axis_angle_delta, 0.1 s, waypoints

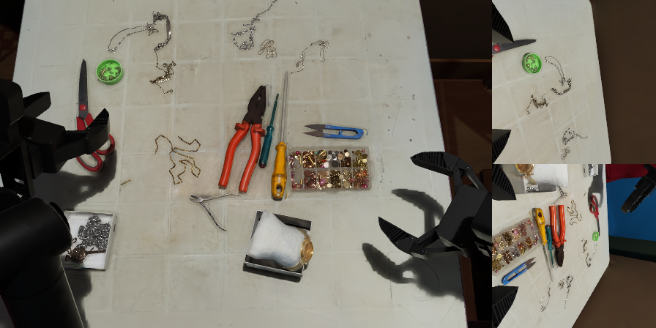R 346 -143 140, 50 75 -43, 86 -49 15, 94. L 478 326 147, 78 -25 -58, -29 -96 1, 94. Camera 155 12 877, 29 7 -95, 2 -100 -6

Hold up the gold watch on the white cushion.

right position: -9.9 4.5 -2.8; rotation: -0.07 0.55 0.83 16.8
